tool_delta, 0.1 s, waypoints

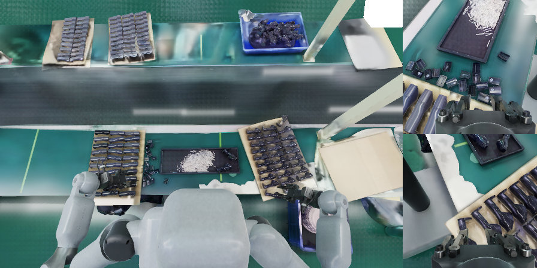R 383 1200 105, -43 88 21, 38 -4 92, 32. L -371 1199 176, 50 83 23, 35 4 -93, 38. Camera 1285, -1 94 33, 100 1 0

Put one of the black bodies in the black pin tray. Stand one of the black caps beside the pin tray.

R491482508508494493499 L504511513493497508499
